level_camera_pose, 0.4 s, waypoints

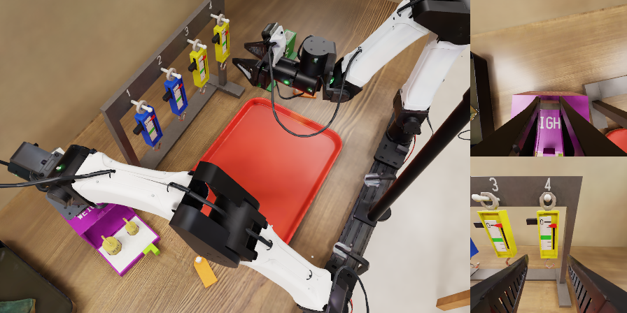R 17 580 631, -87 0 49, 49 0 87, 56. L -332 682 308, -35 89 29, 66 1 75, 27. Camera 794, 0 86 51, 100 0 0
R504645408413500549549500587056 L417670327465589529566501575027

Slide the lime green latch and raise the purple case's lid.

R504645408413501549549499587058 L417669328465588531566500575049
